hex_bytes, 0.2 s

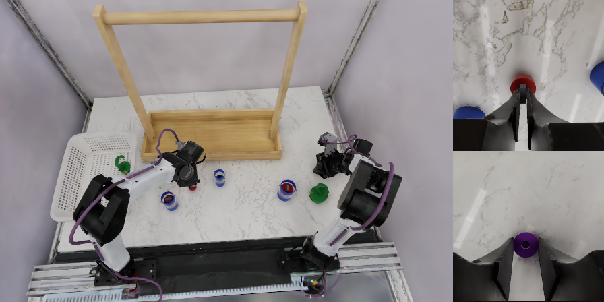R 355 945 466, -43 72 54, 83 8 56, 30. L -149 930 396, 1 94 34, 99 -5 11, 7. Camera 965, -1 87 50, 100 1 0

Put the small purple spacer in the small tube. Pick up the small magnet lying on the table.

96C6677C48867DC7B7FFF83C89A75C60C6BF785FFF
